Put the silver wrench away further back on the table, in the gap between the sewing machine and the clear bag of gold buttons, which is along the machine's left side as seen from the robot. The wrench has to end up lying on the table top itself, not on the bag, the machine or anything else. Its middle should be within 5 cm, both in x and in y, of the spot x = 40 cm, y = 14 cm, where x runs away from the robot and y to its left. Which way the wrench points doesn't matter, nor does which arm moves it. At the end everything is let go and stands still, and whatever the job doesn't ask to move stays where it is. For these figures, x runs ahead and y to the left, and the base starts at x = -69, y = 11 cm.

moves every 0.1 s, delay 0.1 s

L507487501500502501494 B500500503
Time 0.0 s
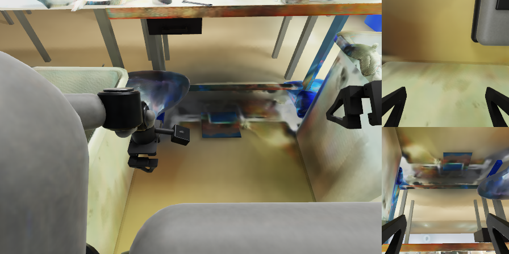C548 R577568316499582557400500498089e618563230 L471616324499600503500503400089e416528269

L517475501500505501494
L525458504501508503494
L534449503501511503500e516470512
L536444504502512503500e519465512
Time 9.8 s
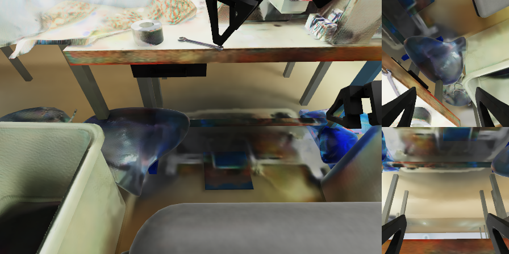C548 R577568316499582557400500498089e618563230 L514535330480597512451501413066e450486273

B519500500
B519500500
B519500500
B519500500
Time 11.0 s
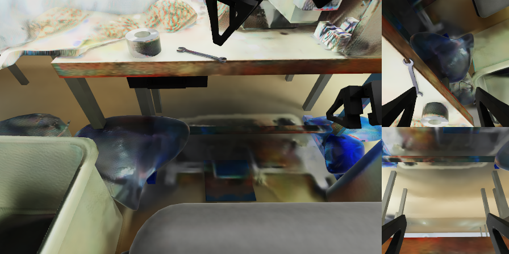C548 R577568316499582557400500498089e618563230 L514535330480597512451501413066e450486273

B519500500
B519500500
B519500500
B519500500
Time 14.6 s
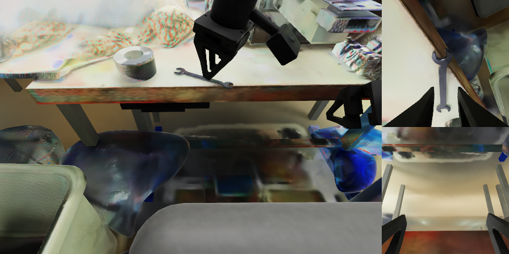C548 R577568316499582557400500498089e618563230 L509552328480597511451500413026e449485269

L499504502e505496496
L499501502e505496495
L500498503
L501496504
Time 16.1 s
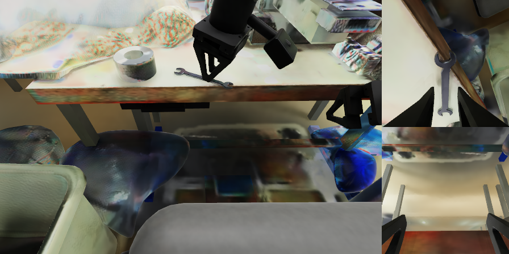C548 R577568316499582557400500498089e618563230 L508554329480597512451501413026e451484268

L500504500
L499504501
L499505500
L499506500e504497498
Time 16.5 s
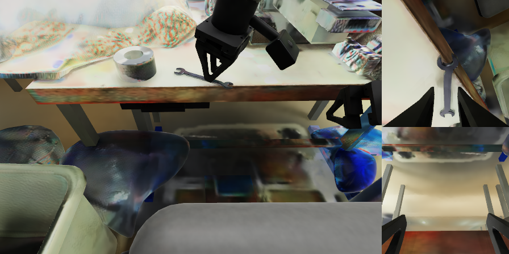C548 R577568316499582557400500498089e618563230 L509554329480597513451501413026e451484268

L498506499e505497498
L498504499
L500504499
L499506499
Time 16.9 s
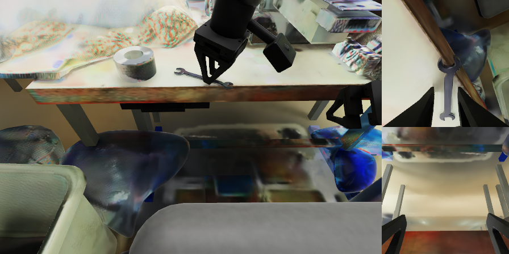C548 R577568316499582557400500498089e618563230 L509556329480597512452501413026e452484268

L499506498
L499506498
L499506498
L500500500500500500500
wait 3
L499503500
L499504500
L499503499499500500473
L499503499499500500473
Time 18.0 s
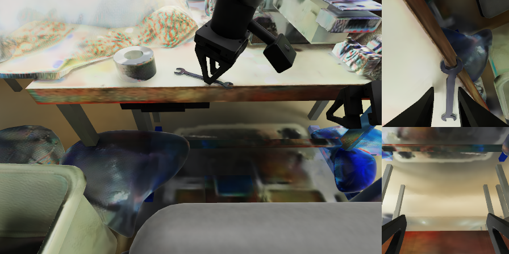C548 R577568316499582557400500498089e618563230 L509556330481597513451502413020e452484268

L499502499500500500487
L499502499500500500493
L499502498499500501493
L499502498499499501493
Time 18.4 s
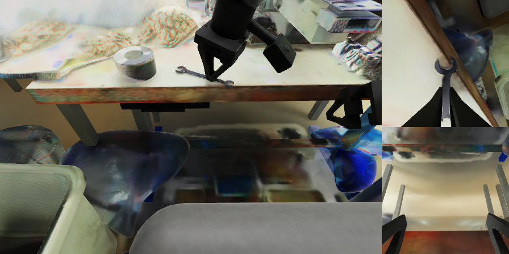C548 R577568316499582557400500498089e618563230 L509556330481597514451503413008e452483268

L499497498
L500492499
L500485499
L501478500
L502482501
L501490501
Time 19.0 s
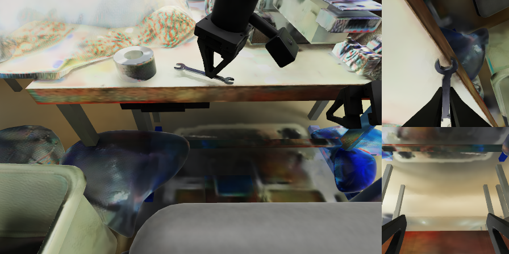C548 R577568316499582557400500498089e618563230 L509553329479597512451500413008e452483267

L499496501
L499496501
L499496501
L499496501
L500496501
L501497501
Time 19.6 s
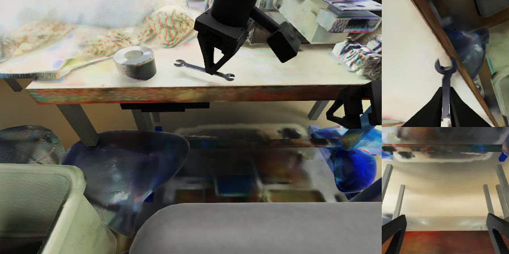C548 R577568316499582557400500498089e618563230 L509552329480597512452501412008e452483267

L501498500
hold
hold
L500498501500505500493
L499497502500510500493
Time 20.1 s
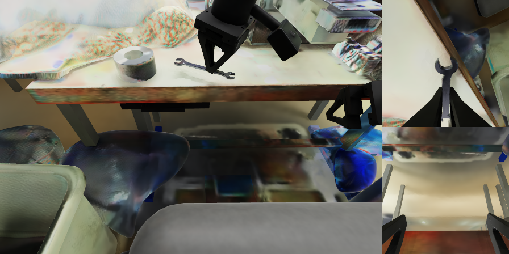C548 R577568316499582557400500498089e618563230 L509551329480597512450501414008e451483266

L497497505500515500493
L497498505500518500493
L496500507500519500493
L495501508500519500493
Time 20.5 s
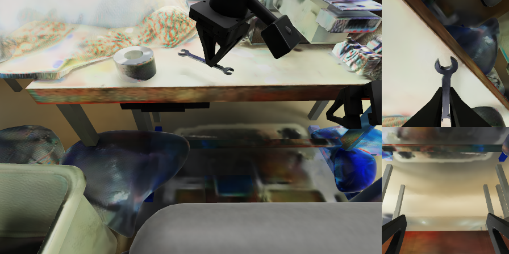C548 R577568316499582557400500498089e618563230 L509549331483597517433501426008e448484265

L495501510500519500493
L494501513500518500493e493505503
L494501515500518499493e494506505
L495502515500519499493
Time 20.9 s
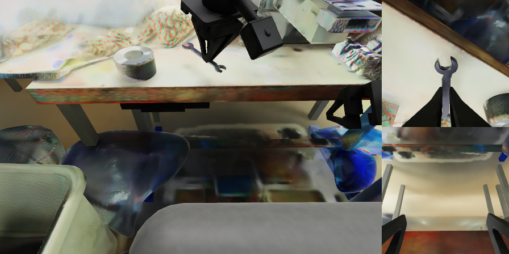C548 R577568316499582557400500498089e618563230 L507548335487597521415500448008e444486266

L493505516499518500493
L495504517500518499493
L495505517500519499493
L495506517499519499493
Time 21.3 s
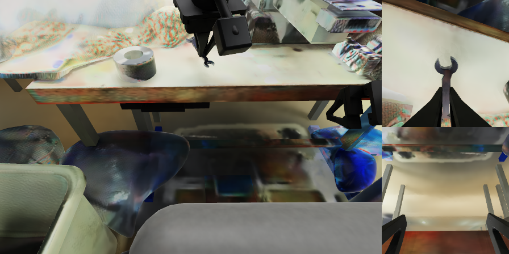C548 R577568316499582557400500498089e618563230 L505548341493597523404499473008e442490270

L495505518499518499493
L497507517499519499493
L500508516499520500493
L500508517499520500493
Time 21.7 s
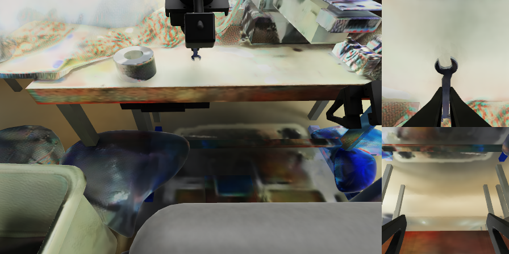C548 R577568316499582557400500498089e618563230 L501549349499597524400498503008e441495277

L501508517498520499493
L501509517498519499493
L503509516498512499493
L505509513498506499493
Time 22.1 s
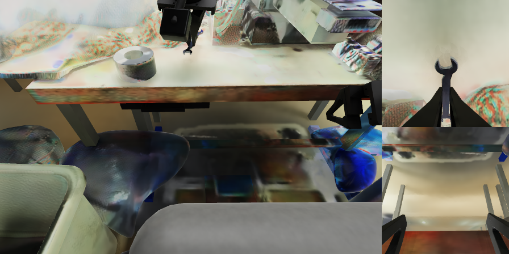C548 R577568316499582557400500498089e618563230 L500550355504597524403498525008e443500285

L506506510499504500493
L504505509
L503504507
L502505506500502500493
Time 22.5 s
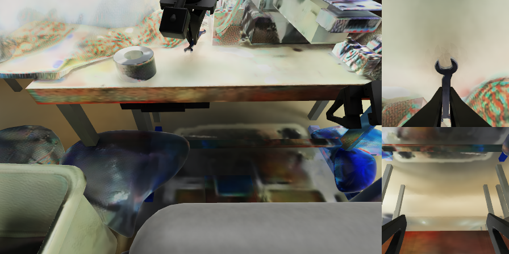C548 R577568316499582557400500498089e618563230 L501551360506597522405499530008e446503290

L502504506
L503505505
L503505505499501500493
L503504504
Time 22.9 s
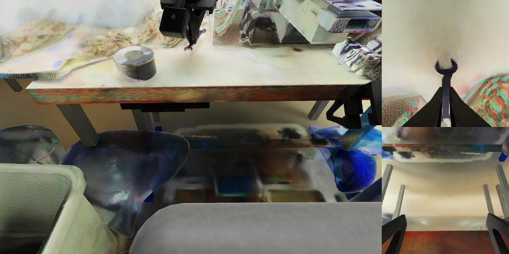C548 R577568316499582557400500498089e618563230 L501551362506597523405499531008e447504291

L502503503
L502503501
L501503500
L501503500
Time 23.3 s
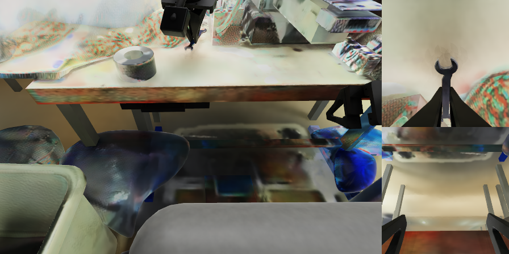C548 R577568316499582557400500498089e618563230 L501552362506597522405499531008e448504292

L501503500
L501503500
L501502500
L502501500
L501501500
hold
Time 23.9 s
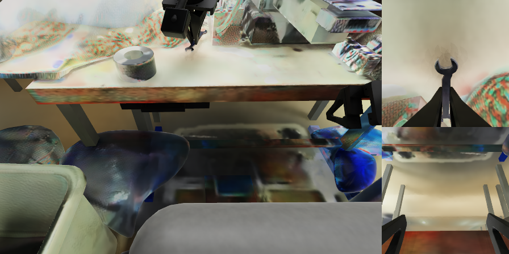C548 R577568316499582557400500498089e618563230 L502552362506597522405499532008e448505293

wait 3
L500500502
L500500504
L500501505
L500502504
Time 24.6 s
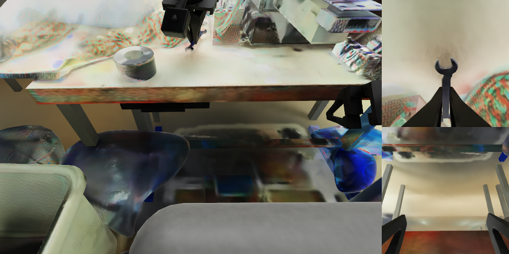C548 R577568316499582557400500498089e618563230 L501552364506597522405499531008e449505293

L501501505
L500501505
L501502505
L501502504
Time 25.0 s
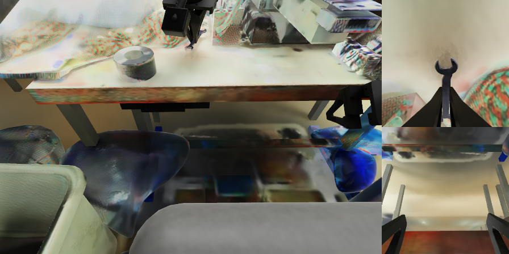C548 R577568316499582557400500498089e618563230 L501553366506597522405499531008e450506295

L500501505
L500501505
L500501505
L501502504
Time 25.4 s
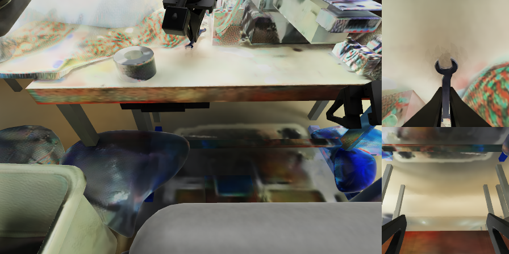C548 R577568316499582557400500498089e618563230 L501553368506597522405499531008e452507296

L501501504
L501502505
L500502505
L500502504
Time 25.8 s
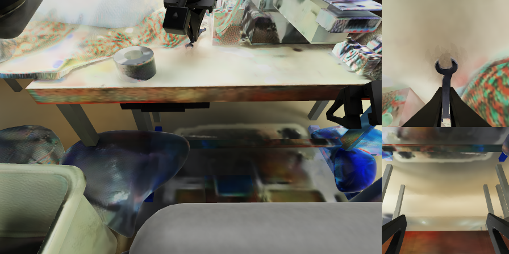C548 R577568316499582557400500498089e618563230 L502553369506597522405499531008e453507297

L501502504
L501503504
L501505503
L500504502
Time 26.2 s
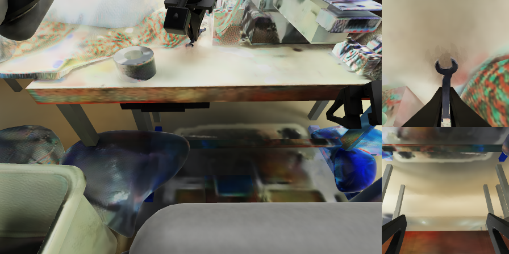C548 R577568316499582557400500498089e618563230 L502554371506597522405499532008e454509299

L500504501
L500504501
L501504500
L502504499
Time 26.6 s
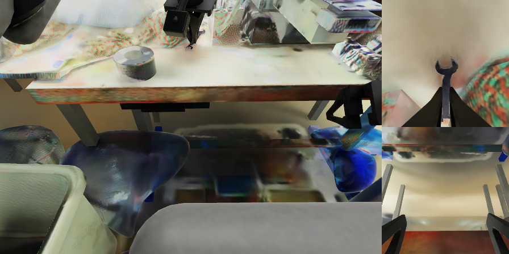C548 R577568316499582557400500498089e618563230 L501556372506597522405499531008e454510299

L501503499
L502503498
L502503498
L502503498
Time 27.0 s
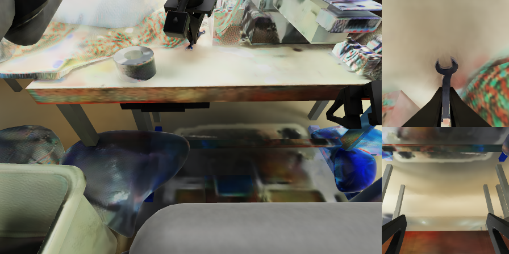C548 R577568316499582557400500498089e618563230 L501556372506597522405499532008e454510299

L502503498
L502503498
L502502499
hold
L500500500
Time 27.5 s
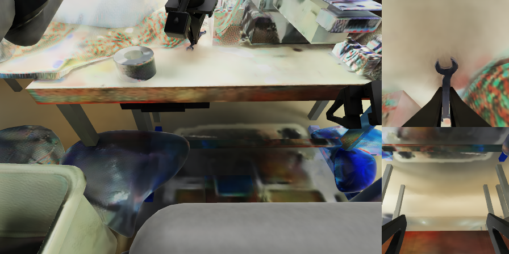C548 R577568316499582557400500498089e618563230 L502556372506597523405499532008e454510299

L500498500
L500498500500501500517
L500498500500501500517
L500498500500500500514
hold
L499498500
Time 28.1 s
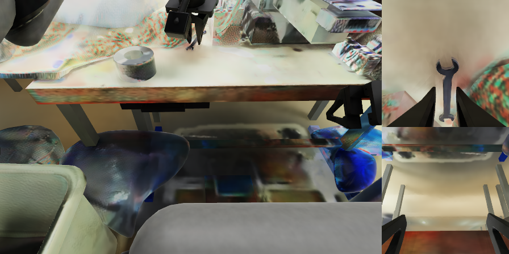C548 R577568316499582557400500498089e618563230 L502556372507597522405499532023e454510299

L499498500
L499498500
L499495499
L498492499
L497487495
L496479492
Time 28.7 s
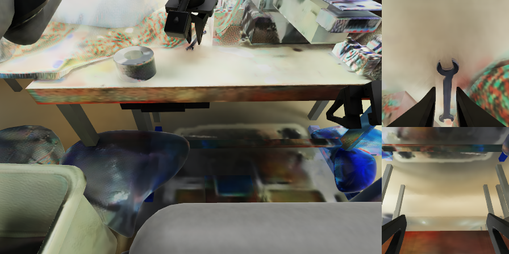C548 R577568316499582557400500498089e618563230 L502555371507598521405500532023e454508298

L494472485501500500522
L488469481501499500522
L486471476501500500534
L490472472501501500524
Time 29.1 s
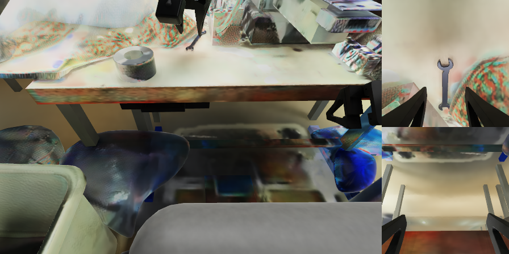C548 R577568316499582557400500498089e618563230 L499547365507598521405500531048e453502293

L494482482501500500513
L498491494
L502498498
L503499498
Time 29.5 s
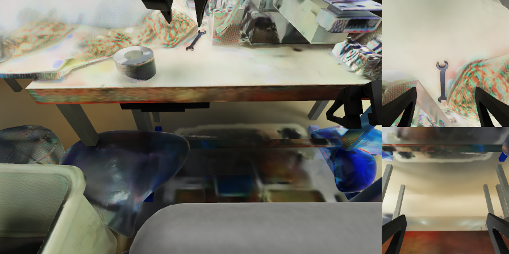C548 R577568316499582557400500498089e618563230 L496540359506597522405498532066e450497287

L502499499
L502499499
L502500499
hold
hold
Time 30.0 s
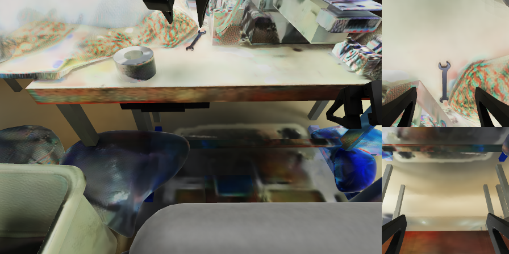C548 R577568316499582557400500498089e618563230 L497540359506597522405499532066e450497287

hold
hold
hold
hold
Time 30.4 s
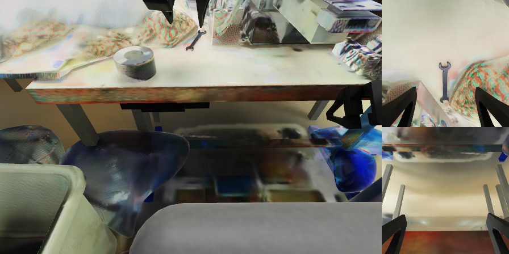C548 R577568316499582557400500498089e618563230 L497540359506597522405499532066e450497287

hold
hold
hold
hold
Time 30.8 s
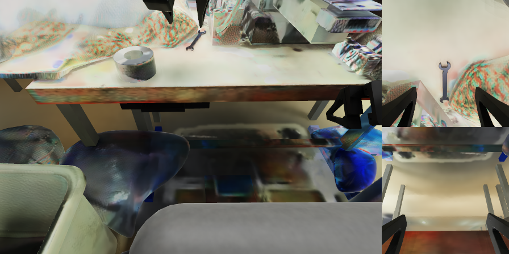C548 R577568316499582557400500498089e618563230 L497540359506597522405499532066e450497287

hold
hold
hold
hold
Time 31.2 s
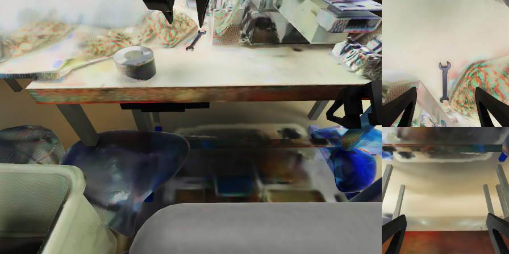C548 R577568316499582557400500498089e618563230 L497540359506597522405499532066e450497287

done
